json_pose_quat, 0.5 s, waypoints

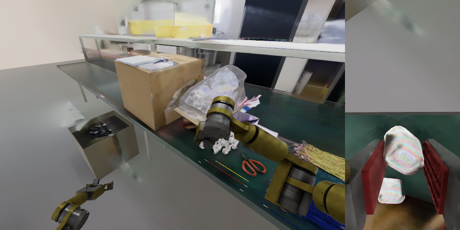R 576 -147 36, 47 0 -88, 12 99 6, 27. L 569 423 -274, 74 1 -67, 2 -100 1, 83. Base. Camera 52 -2 533, 85 0 -53, 0 -100 -1
{"right": {"position": [0.576, -0.147, 0.036], "rotation": [0.244, 0.066, 0.967, 0.015], "gripper": 0.027}, "left": {"position": [0.569, 0.423, -0.274], "rotation": [0.002, 0.913, 0.012, 0.408], "gripper": 0.083}, "base": [0.000, 0.000, 0.000]}

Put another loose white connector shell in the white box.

{"right": {"position": [0.542, -0.179, 0.088], "rotation": [0.239, -0.217, 0.945, -0.058], "gripper": 0.020}, "left": {"position": [0.568, 0.423, -0.274]}}
